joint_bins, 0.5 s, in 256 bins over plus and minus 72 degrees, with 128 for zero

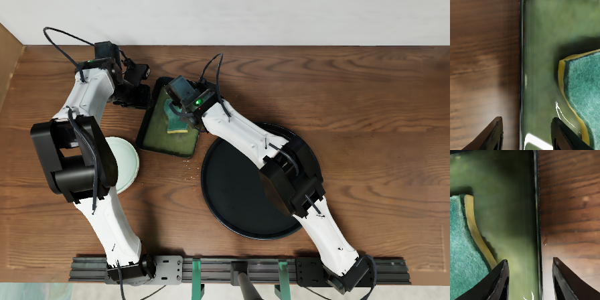R joints 43 142 122 -47 15 57, 442 118 59, 44 8 -89, -20 -96 -18, 31. L joints 10 127 101 -51 15 18, 480 291 69, 26 -21 -94, -18 -97 17, 35. Camera 63 36 789, 34 1 -94, 1 -100 0

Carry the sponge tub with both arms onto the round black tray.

128 129 127 129 128 128 85 128 129 127 130 128 129 89
